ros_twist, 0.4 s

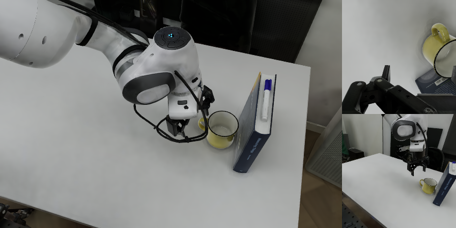R 547 -169 161, 11 -16 -98, 86 -48 17, 88. Camera 53 -264 931, 54 18 -82, 31 -95 0

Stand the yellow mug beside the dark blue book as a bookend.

twist: {linear: {x: 0.000, y: 0.000, z: 0.000}, angular: {x: 0.00, y: 0.00, z: 0.00}}
gripper: {position: 0.089}
